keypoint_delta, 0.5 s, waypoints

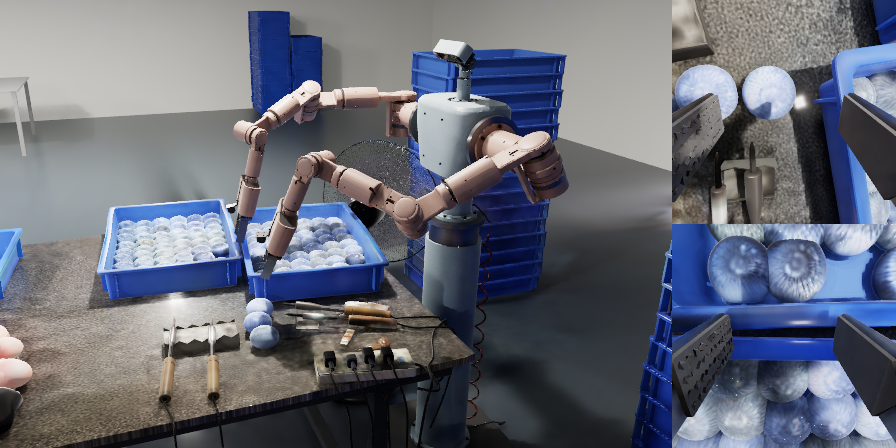R -312 723 1880, -24 97 -5, -22 0 97, 63. L -191 700 1579, -36 92 16, -2 -18 98, 73. Camera 864, 0 34 94, 100 0 0

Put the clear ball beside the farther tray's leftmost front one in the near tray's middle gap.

R464495514494499501494499492 L501503500501500505501502496
